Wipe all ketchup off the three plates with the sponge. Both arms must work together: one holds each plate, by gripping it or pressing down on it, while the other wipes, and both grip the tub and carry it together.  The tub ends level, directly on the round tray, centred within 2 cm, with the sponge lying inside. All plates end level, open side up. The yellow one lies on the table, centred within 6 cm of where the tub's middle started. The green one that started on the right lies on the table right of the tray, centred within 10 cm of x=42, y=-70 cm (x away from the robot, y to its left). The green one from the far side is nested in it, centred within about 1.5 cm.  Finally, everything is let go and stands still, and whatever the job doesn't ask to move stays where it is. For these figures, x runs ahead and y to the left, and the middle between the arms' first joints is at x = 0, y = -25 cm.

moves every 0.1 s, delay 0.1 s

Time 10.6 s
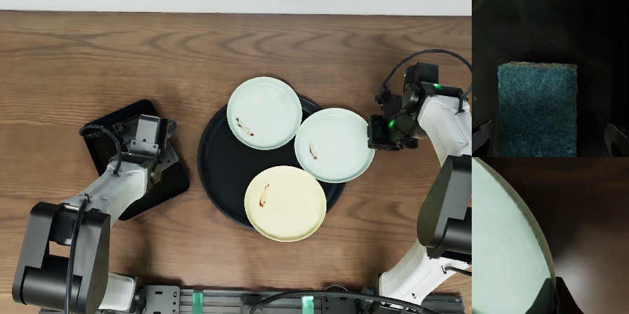C571 R576714325482598501598518497003 L442720323481589541586496550075

L500502500
hold
hold
hold
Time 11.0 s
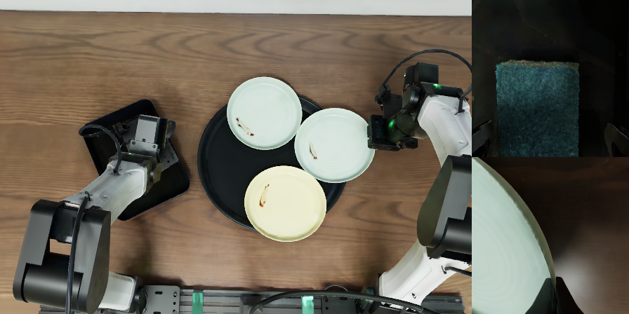C571 R576714325482598501598518497003 L442721323482590540587496550075

hold
L500500500500500500460
L500500500500500500460
L500500500500500500460
L500500500500500500460
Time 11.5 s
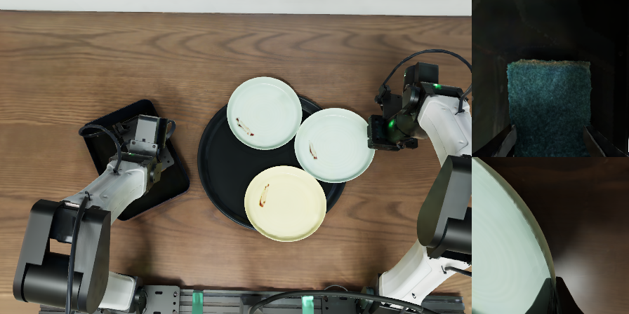C571 R576714325482598501598518497003 L442721323482590540587495550041

L500499500500500500460
L500499500500500501460
L500489500501500500490
L500480500
L500462502504500500490
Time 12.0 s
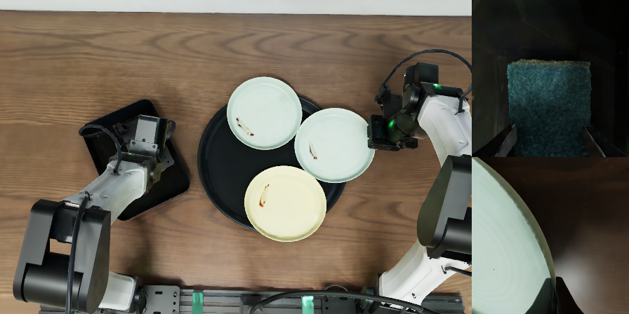C571 R576714325482598501598518497003 L442721322481590539587496550041

L501445508508500499490
L503431516512500499490
L504425518514501498490
L514433517513504498490
